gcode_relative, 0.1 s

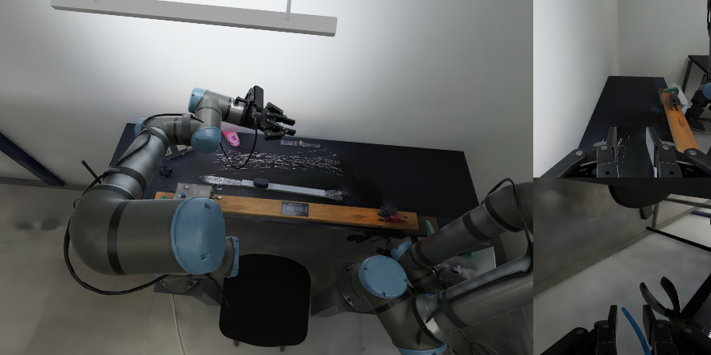R 150 -420 -69, 51 59 -63, 1 73 69, 31. L 420 -23 299, 8 -92 -37, -100 -9 0, 37. Camera -176 13 1028, 48 3 -87, 9 -100 2

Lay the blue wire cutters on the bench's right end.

T1 G91 G1 X3.4 Y2.7 Z-3.3 A-0.4 B-0.1 C0.0 S30.5
T2 G91 G1 X0.0 Y0.0 Z0.0 A0.0 B0.0 C0.0 S36.4
